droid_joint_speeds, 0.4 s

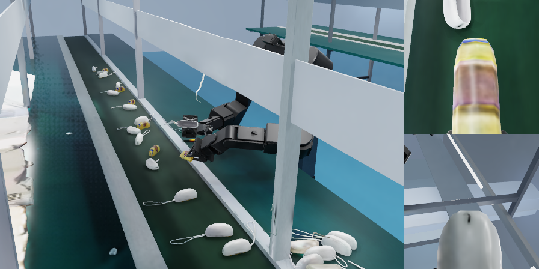R joints -24 9 31 -69 55 -24 -49, 479 11 211, 29 86 42, -21 -37 91, 29. L joints 37 -35 -41 81 -12 -47 4, 518 137 117, 45 -70 -56, -78 -1 -62, 21. Camera 1038 1681 808, -33 -88 -34, -94 35 0

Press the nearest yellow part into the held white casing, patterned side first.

[0.00, 0.00, 0.00, 0.00, 0.00, 0.00, 0.00, 0.84, -0.18, -0.16, 0.00, 0.57, -0.43, 0.40, -0.14, 0.85]
